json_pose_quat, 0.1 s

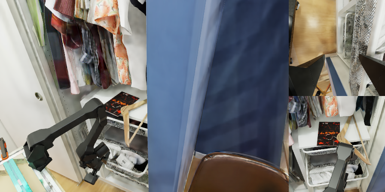R 223 -89 -280, 33 0 -94, 94 0 33, 72. Camera -246 -594 674, 74 35 -57, 41 -91 -2
{"arm": {"position": [0.223, -0.089, -0.280], "rotation": [0.118, 0.697, 0.697, 0.121], "gripper": 0.072}}

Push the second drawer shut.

{"arm": {"position": [0.240, -0.089, -0.280], "rotation": [0.129, 0.695, 0.696, 0.127]}}
